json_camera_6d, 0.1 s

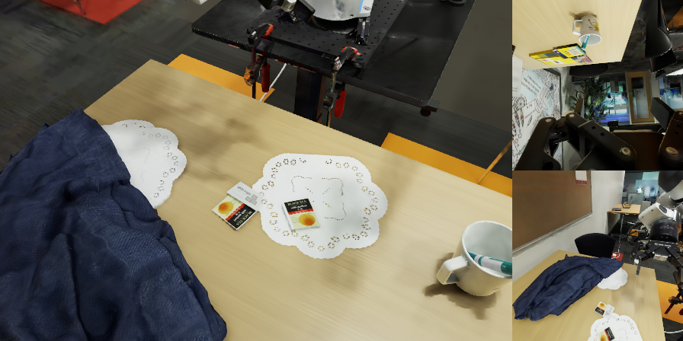R 99 -226 552, 74 68 -2, 60 -64 48, 88. Camera 619, 0 -65 -76
{"arm": {"position": [0.099, -0.226, 0.552], "rotation": [-0.308, 0.364, 0.879, 0.602, -0.641, 0.476], "gripper": 0.088}}

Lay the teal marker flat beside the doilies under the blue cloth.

{"arm": {"position": [0.090, -0.202, 0.539], "rotation": [-0.455, 0.191, 0.870, 0.626, -0.626, 0.465], "gripper": 0.088}}
